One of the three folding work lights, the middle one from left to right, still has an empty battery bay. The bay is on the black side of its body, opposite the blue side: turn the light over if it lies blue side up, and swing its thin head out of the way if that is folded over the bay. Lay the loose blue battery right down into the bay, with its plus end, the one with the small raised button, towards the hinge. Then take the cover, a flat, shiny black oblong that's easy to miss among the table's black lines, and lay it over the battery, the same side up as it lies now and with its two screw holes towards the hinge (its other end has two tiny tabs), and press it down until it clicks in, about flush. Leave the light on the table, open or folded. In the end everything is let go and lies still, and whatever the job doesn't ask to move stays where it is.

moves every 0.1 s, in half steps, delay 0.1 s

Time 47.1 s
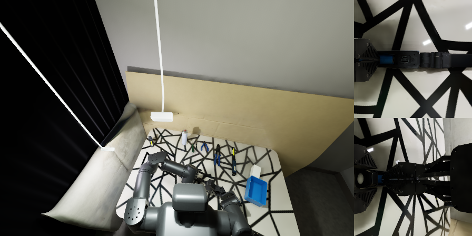C548 R538812347423550539545500589035e607753239 L532808351506600498545499589001e463712343

L495502492486500505500
L493502495483500510500
L496502498481500512500
L496502498479500512500
L496502502479498512500
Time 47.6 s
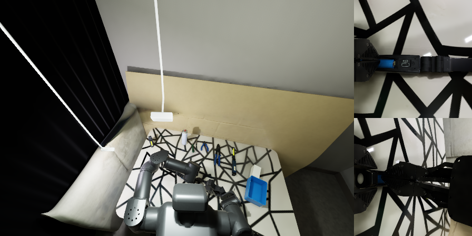C548 R538812347423550539545500589035e607753239 L531808349499599484545514588001e466711343

L496504502479498512500
L500504496479498510500
L503506490479498506500
L503506486479498506500
L501506486486498503500
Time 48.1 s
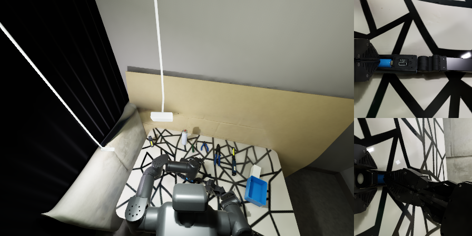C548 R538812347423550539545501589035e607753239 L530808350490594467543534583001e469723339

L499504488494498505500
L499504488
L497502486
L497498486
L497496486
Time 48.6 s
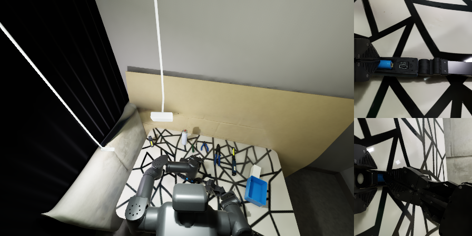C548 R538812347423550539545501589035e607753239 L530808348489593464542537583001e468724339

L502490498512500495500
L502486504523500490500
L503486508531502485513
L505492510534502482513
L505496506532502483524
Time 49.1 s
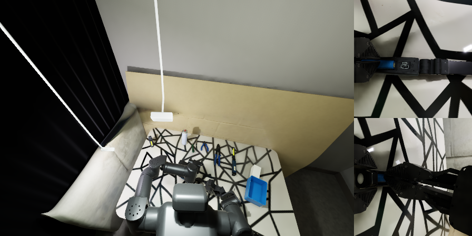C548 R538812347423550539545501589035e607753239 L531806350497598482544517588007e464724339

L502500504529500485518e474500503
L500502500513500493512e488492505
L498498502
L501496508
L498498504
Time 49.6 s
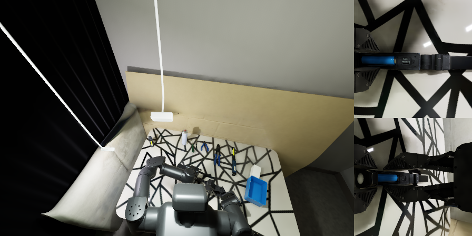C548 R538812347423550539545501589035e607753239 L531807350505600497545500589027e459724340

L498496504
L500496504
L500496504
hold
hold
hold
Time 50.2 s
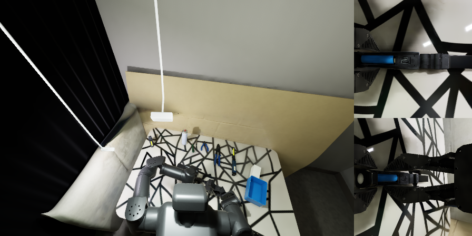C548 R538812347423550539545501589035e607753239 L531807350505600497545500589027e459724340

hold
hold
hold
hold
hold
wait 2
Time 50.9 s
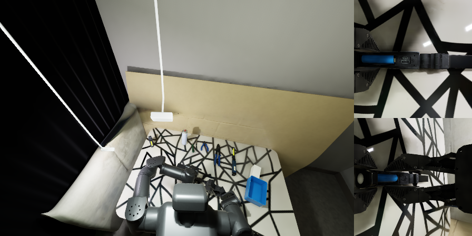C548 R538812347423550539545501589035e607753239 L531807351505600497545500589027e459724340

hold
hold
hold
hold
hold
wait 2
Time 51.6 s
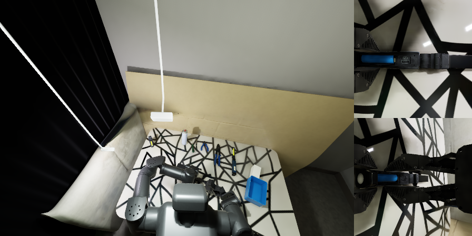C548 R538812347423550539545501589035e607753239 L531807351505600497545500589027e459724340

hold
hold
hold
hold
hold
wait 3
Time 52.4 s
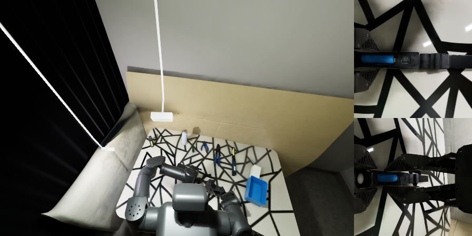C548 R538812347423550539545501589035e607753239 L531807351505600497545500589027e459723340

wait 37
L500494500
L498488500
R500500502492500505490 L500486500
R500498502483500510490 L500488500e503472510
R503496506473500513490 L500492500e505470510
